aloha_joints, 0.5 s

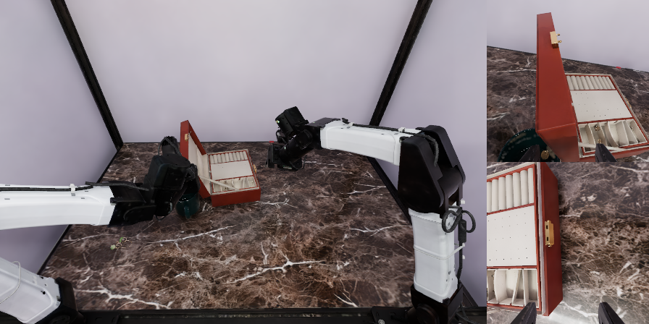R joints 37 117 98 -37 -1 32, 435 -102 126, 44 33 -84, 11 -94 -31, 53. L joints -53 81 48 4 -45 -34, 330 163 203, 93 -8 -35, 0 -98 21, 45. Camera -166 5 652, 76 0 -65, -1 -100 0
[-0.923, 1.418, 0.838, 0.076, -0.782, -0.594, 0.47, 0.649, 2.046, 1.707, -0.645, -0.023, 0.565, 0.55]

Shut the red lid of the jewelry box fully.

[-0.861, 1.482, 0.838, 0.165, -0.732, -0.544, 0.48, 0.549, 1.965, 1.616, -0.588, -0.113, 0.453, 0.62]
